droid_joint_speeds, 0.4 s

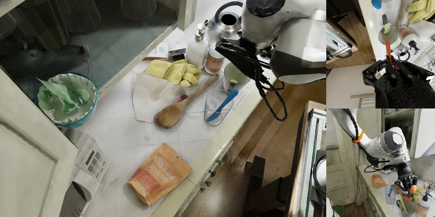R joints -24 -16 1 -150 -37 132 119, 358 -245 212, -12 -44 -89, 90 -43 8, 13. Camera 432 353 870, 17 -42 -89, -93 -36 0

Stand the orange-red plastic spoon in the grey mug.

[0.00, 0.05, 0.04, 0.02, -0.07, -0.06, 0.07, 1.00]
